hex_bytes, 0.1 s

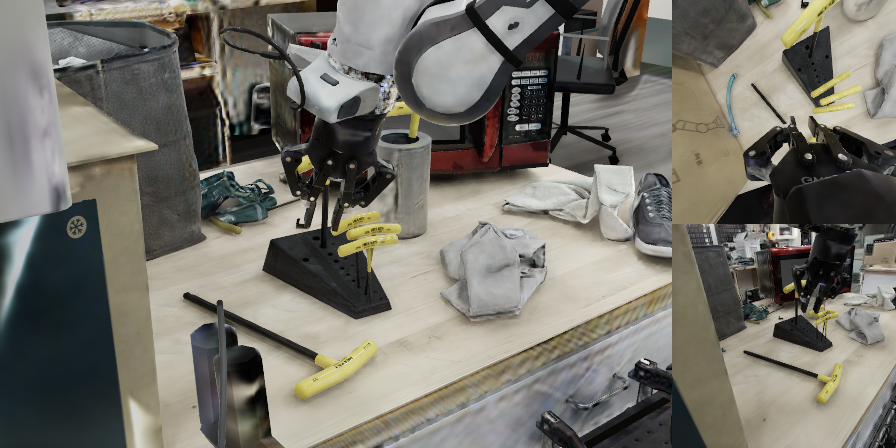R -17 376 889, -24 94 23, 97 22 11, 29. Camera 533, 0 40 92, 100 0 0

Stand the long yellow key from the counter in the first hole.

78D7BF86482F8816D2AB4
